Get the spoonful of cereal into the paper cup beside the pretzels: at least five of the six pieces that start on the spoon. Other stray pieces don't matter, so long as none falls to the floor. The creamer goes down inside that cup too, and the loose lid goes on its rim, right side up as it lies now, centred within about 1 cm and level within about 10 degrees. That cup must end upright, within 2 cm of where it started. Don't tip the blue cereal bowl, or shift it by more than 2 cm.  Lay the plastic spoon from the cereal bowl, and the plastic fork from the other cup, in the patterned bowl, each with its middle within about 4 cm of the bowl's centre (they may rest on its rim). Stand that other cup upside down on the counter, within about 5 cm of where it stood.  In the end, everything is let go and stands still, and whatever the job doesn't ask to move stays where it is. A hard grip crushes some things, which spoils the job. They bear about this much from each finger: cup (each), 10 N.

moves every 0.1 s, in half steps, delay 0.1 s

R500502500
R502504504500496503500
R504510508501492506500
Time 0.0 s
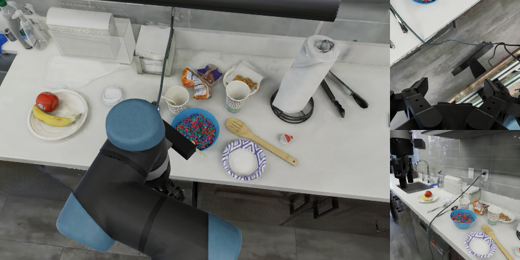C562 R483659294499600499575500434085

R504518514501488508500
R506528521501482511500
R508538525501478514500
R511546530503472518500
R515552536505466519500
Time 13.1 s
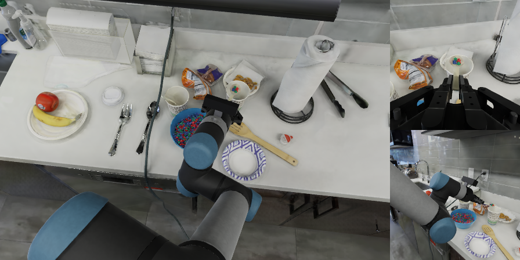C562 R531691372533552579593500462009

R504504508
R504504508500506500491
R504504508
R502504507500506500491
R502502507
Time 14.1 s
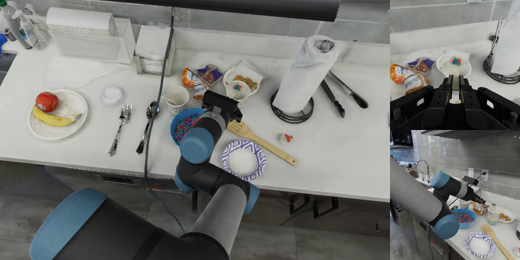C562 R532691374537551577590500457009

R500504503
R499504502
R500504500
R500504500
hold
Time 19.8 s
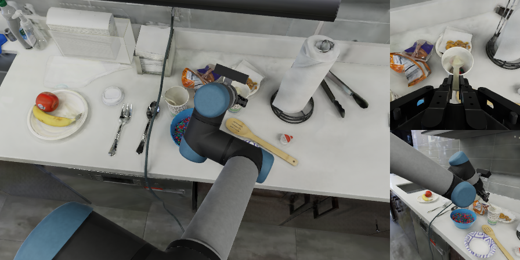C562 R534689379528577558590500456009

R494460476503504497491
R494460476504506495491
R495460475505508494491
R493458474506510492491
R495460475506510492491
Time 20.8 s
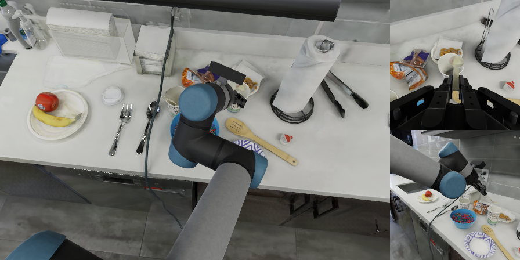C562 R533677373538571559585497448009

R499478486505508494491
R498488490
R498492493
R498496496
R498496496
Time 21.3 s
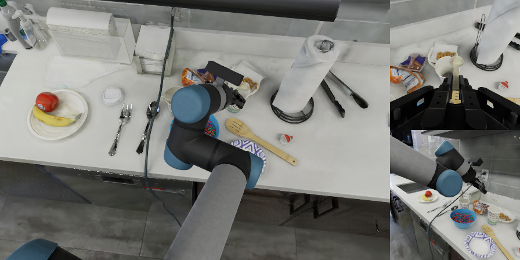C562 R533675371543569559583496444009

R497496497
R498498499
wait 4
R501506498
R504518495501502498491
R507538488503504497491
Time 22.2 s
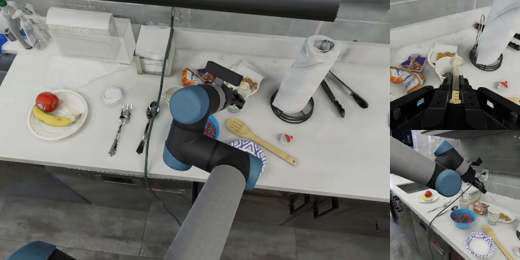C562 R532674371543568559583496444009

R512560479505508497491
R516584469508512494491
R517604454509516492491
R517618439513518490491
R514624421515520489491
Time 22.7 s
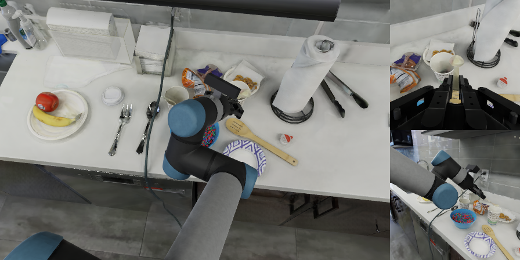C562 R534683368548565559580496440009

R511626402516522487491
R505620387516524487491
R500610375517524488491
R495598366517524488491
R488582360517524488491
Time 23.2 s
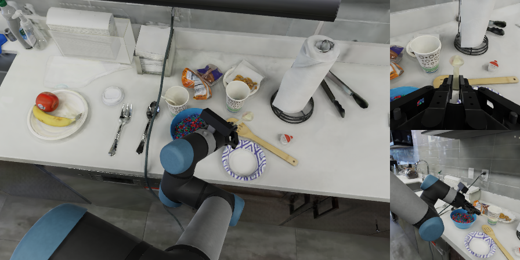C562 R535700353558556559573496432009

R486566361516522490491
R485552368515520492491
R485538381514518493491
R486526400511516493491
R490518424507512495491
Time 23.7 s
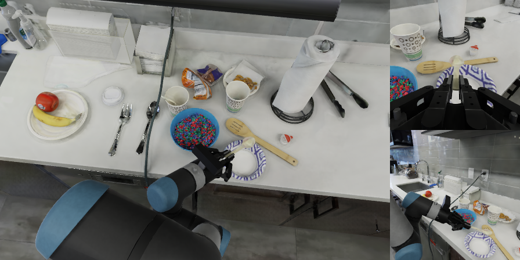C562 R532710334567548557565499424009

R494512451505508497491
R497508472
R499506486
R501506493
R501504496
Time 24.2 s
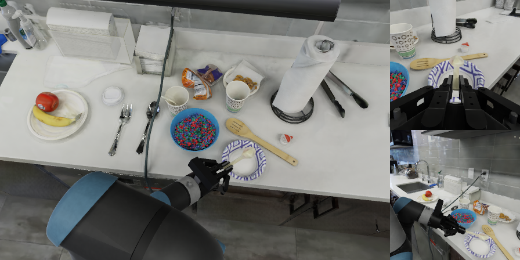C562 R531711326570545555562500421009

R501504498
R501504498
R503504500
hold
hold
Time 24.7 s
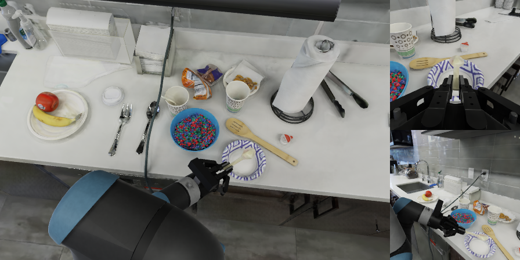C562 R531711326570545555562500421009

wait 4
R500510503
R500522503
R502534504
R500530503
R502534504
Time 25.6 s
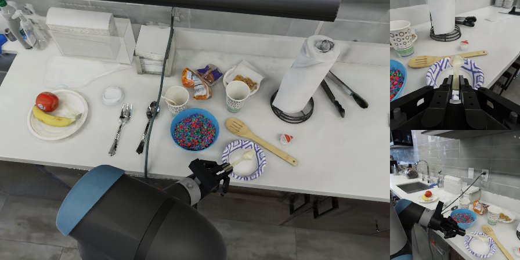C562 R531714326570545555561500421009

R501536506
R501542506
R501534506
R502536504
R500538503
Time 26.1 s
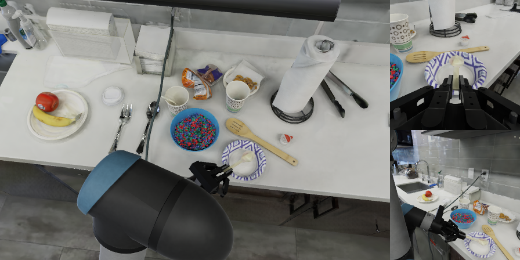C562 R532719327570545555561500421009

R502542504
R500534503
R500524503
R500514503
R499508502500500500515
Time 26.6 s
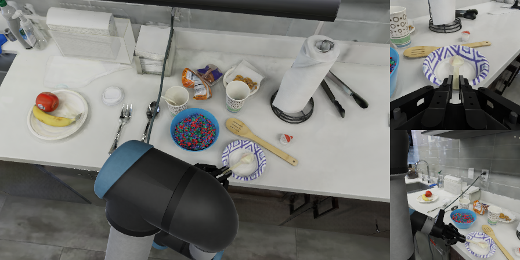C562 R532725327570545555561500421009

R499504502500500500515
R499502502500500500515
R499500502500500500515
R499498502500500500513
hold
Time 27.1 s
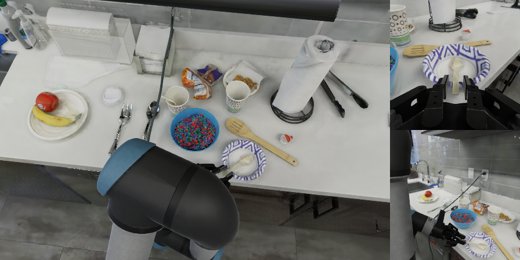C562 R532725327570545555561500421024

hold
hold
hold
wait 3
R501488498
R501476498
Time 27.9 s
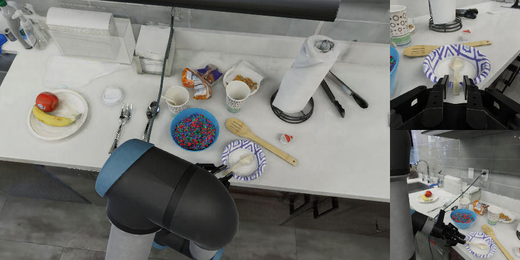C562 R532725327570545555561500421023

R501466498
R500470497
R501466498497500500500
R503464500496498502500
R504460501493498502500
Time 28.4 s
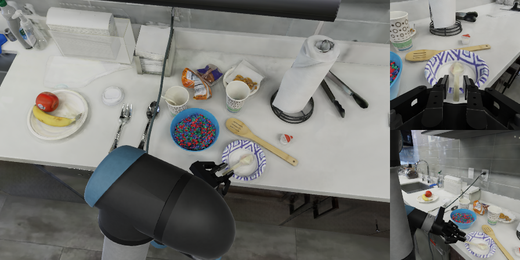C562 R532721328570545555561500421023

R504468501495498503500
R507468501491498505531
R510468503486498507531
R515466504481496510531
R512472505484498507531
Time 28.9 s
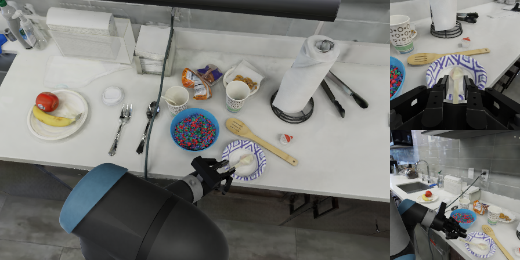C562 R533715328569549554562498422027

R516470506482496509525
R518468507481496510511
R519466508478496511500
R516470508481496510500
R512478505486498507500
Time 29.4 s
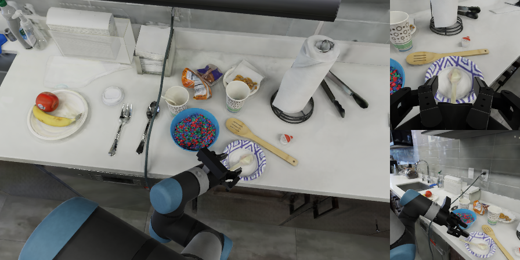C562 R535710329565557550564494423055

R507488504492498504500
R504494501
R504498501
hold
hold
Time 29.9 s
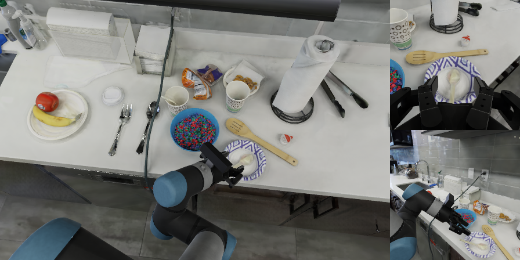C562 R536708330563561548565492424055

hold
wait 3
R502502504499500502500
R511508515496500505500
R527516530491498508500
R546524548485498511500
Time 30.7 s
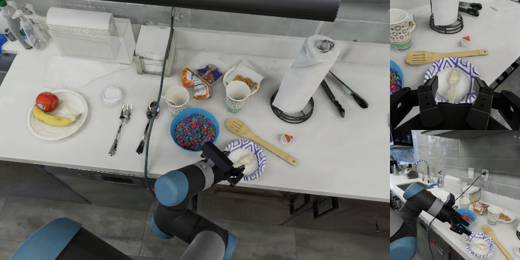C562 R537708330563561548565492425055

R564532566477496515500
R583536579472494521500
R598540589468492526500
R611540592464492530500
R621538590465492533500
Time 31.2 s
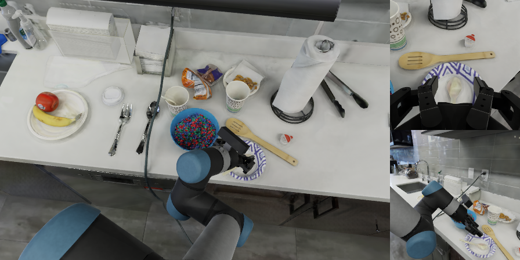C562 R547712340556571541568489427055

R626534583464492537500
R629528573464492540500
R626520561467492543500
R621512548470492543500
R611506538473494542500
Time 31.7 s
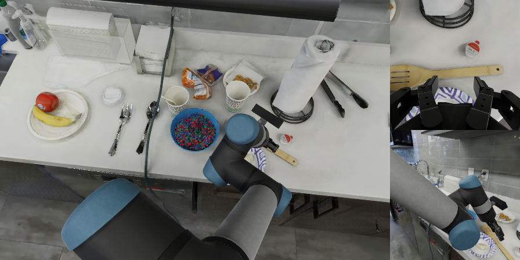C562 R565717353540587529573489432055

R602498527477494541500
R588494519479496537500
R575492510483496533500
R559492504487498528500
R541494500491498521500
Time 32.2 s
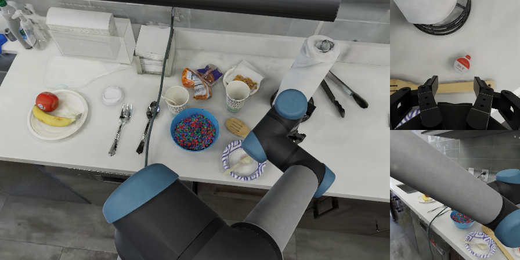C562 R580716357521596519576497435055

R526496500494498513500
R514500499496500507500
R506502499
R501504498
R500504500
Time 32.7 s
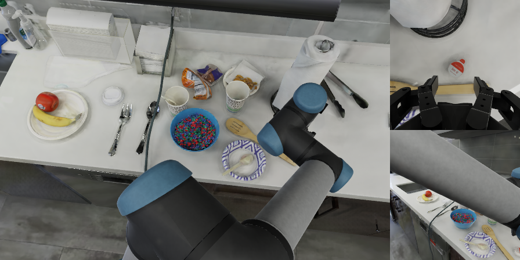C562 R585715357514598516577500436055

hold
hold
hold
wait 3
R502510501500500500495
R503522503500500500495
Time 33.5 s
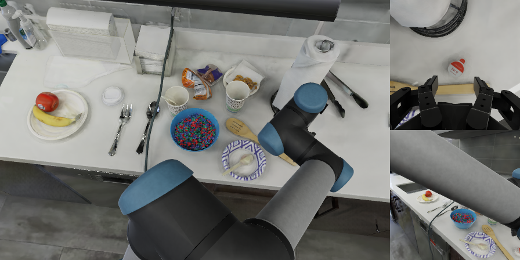C562 R585716357513598516576500435055

R503534505500500500495
R503538505
R503544505
R503546505
R505548507
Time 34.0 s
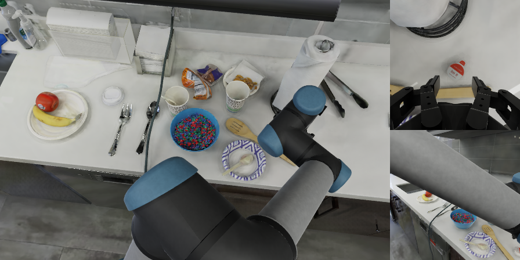C562 R586720358514598516576500435050

R503546505
R503546505
R503548505
R503550505
R503546505
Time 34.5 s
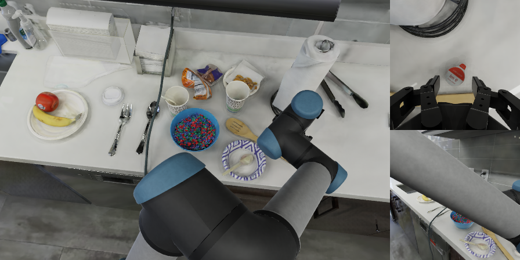C562 R587726359514598516576500435050

R502536504
R499524502
R497516500500498500460
R497510500500498500460
R496506499500498500460
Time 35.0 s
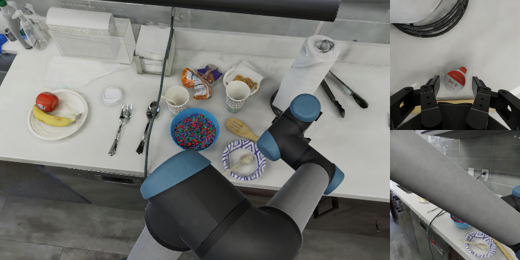C562 R587731360514598516576500435050

R496504499
R496504499499500502460
R497502500499500502471
R497502500499500502476
R497502500499500502476
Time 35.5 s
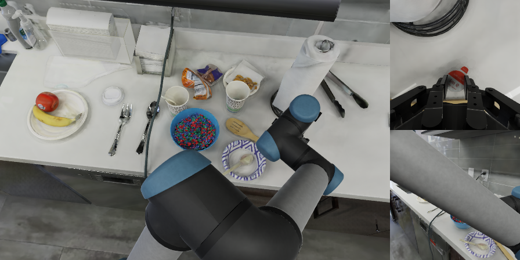C562 R587731360514598516577500436024

R497502500500500500476
hold
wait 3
R497490500
R496478499
R496466499
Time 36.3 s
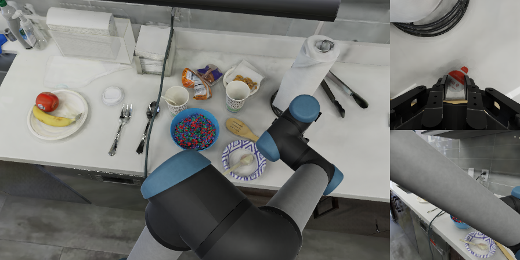C562 R587731360514598516577500436024

R496460499
R494452501
R493448502
R490444502
R490446502
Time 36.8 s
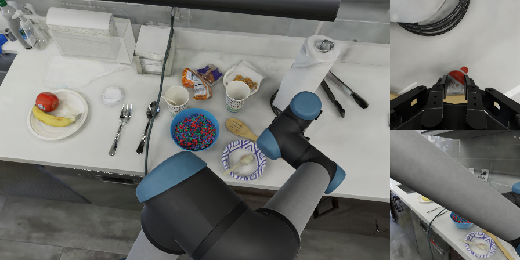C562 R586727359513598516577500436024

R487446503
R486444501
R483444502
R485446503
R483446502
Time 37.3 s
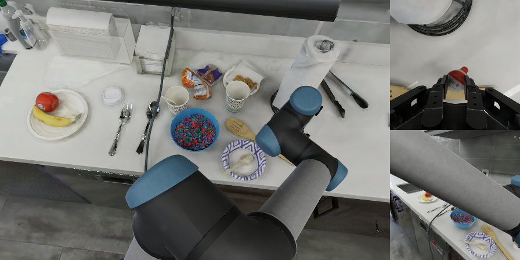C562 R584721359513598516577500436024

R482446503
R480446502
R482448500
R482448500
R480446502
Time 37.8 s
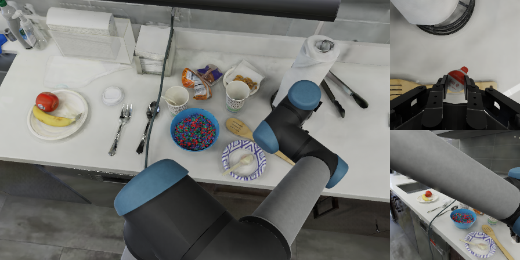C562 R581715359513598516577500436024

R479446501
R480448502
R480448502
R480446502
R479446501
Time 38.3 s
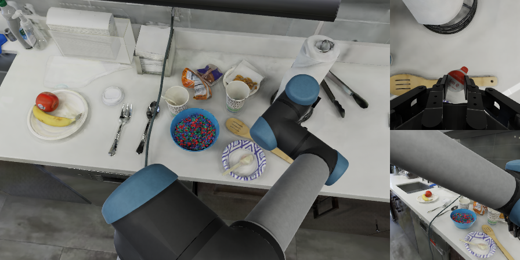C562 R577710359513598516577500436024

R482448500
R482448500
R480446499
R479446501
R482448500
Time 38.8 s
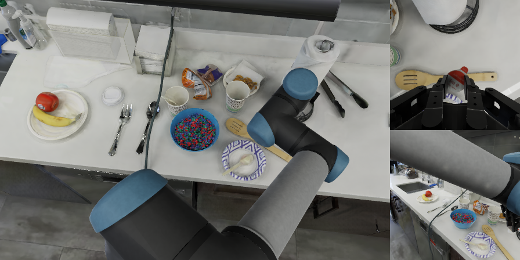C562 R574704359513598516577500436024

R486458501
R492468501
R496476502
R499480502
R500484500
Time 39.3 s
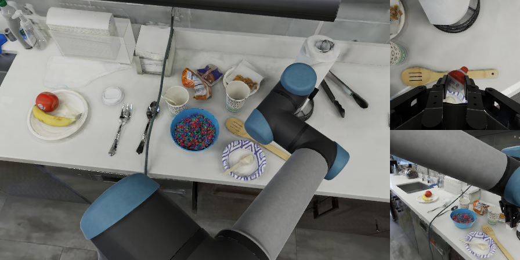C562 R572700359513598516577500436024

R502490501
R502496501
hold
hold
hold
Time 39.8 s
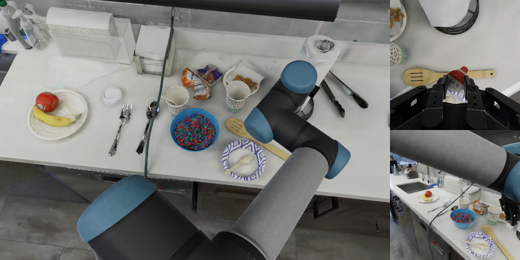C562 R572698359514598516577500436024

R500504500
hold
R500504500
R500504500
R500504500
R498504499
R494502511499498502490
R480498543496492505490
R457494589492484506490
R428488637488476508490
R397486674487468510490
R369486693484464510490
R353490690484464510490
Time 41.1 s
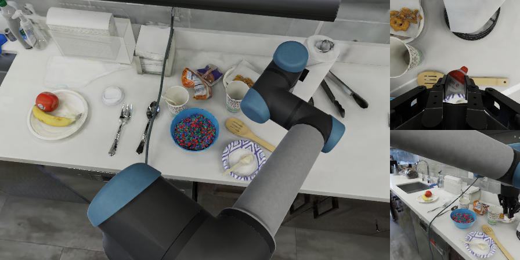C562 R565697374509599513582500443024

R354492667485466508490
R378496628486474507490
R414498585491482505490
R448498547495490503490
R472500524497494500490
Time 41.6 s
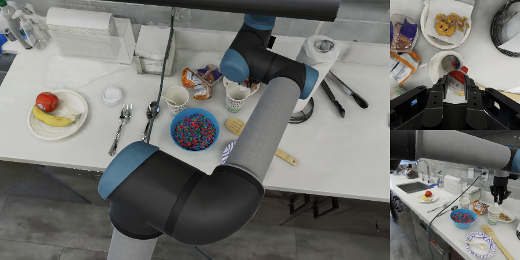C562 R546696396503600507590500456024

R487500510
R493500505
hold
hold
hold
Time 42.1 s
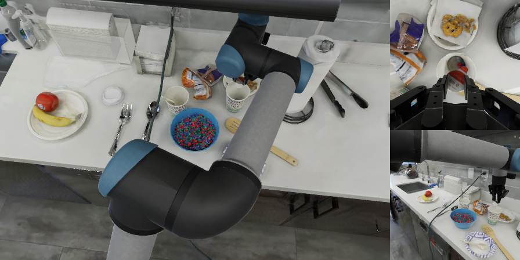C562 R543696399503600506591500458024

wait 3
R501512498
R501524498
R500534497
R500538497
R500544497
R500546497
R500550497
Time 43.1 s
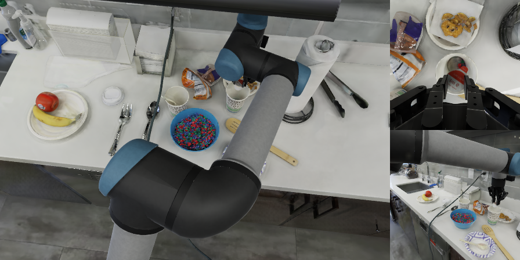C562 R543700399503600507591500458024

R500546497
R500548497
R500548497
R500550497
R500546497
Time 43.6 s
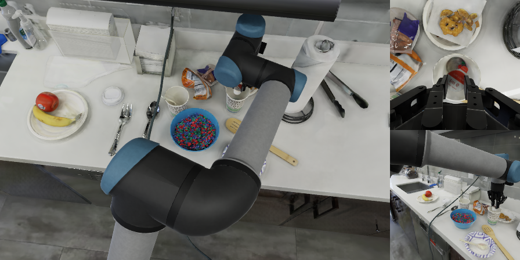C562 R543706398503600507591500458024

R500536497
R500526497
R500516497499500502514
R498510499499500502506
R498506499499500502506
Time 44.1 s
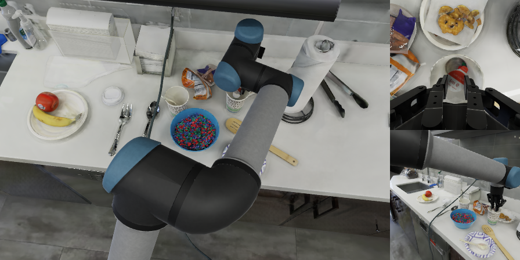C562 R543711398503600506591500458024

R500504500500500500506
R500500500500500500506
hold
hold
hold
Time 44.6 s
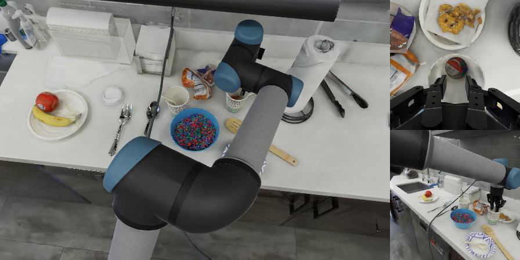C562 R543712398503600506591500458030

hold
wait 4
R500486500
R500474500
R500462500
R500454500
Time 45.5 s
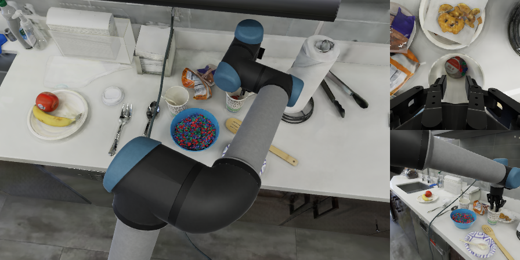C562 R543711398503600506591500458030

R500448500502504501500
R497446500500506503500
R497444500501508506500
R496444499501508506500
R493444499500516510510
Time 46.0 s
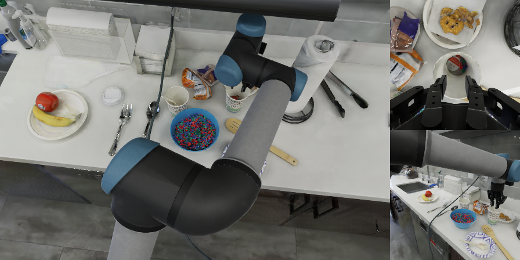C562 R543705398502600505590501457030

R488444498498522514510
R484446497497528519510
R487458497499524517510
R491470498500518513505
R496480499499512507500
